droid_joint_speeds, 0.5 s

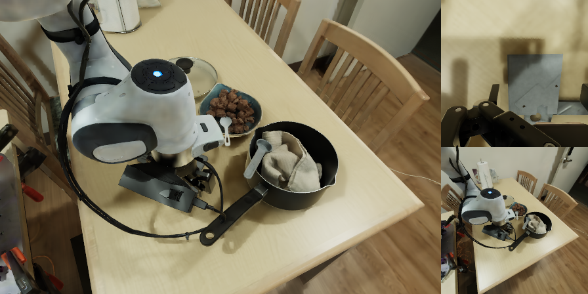R joints -24 31 10 -144 -8 177 -51, 442 -71 19, 5 7 -100, -70 71 1, 87. Camera 372 -392 586, 27 55 -79, 92 -40 4

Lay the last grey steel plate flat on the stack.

[0.02, 0.01, -0.01, 0.00, 0.02, 0.01, -0.01, 0.00]
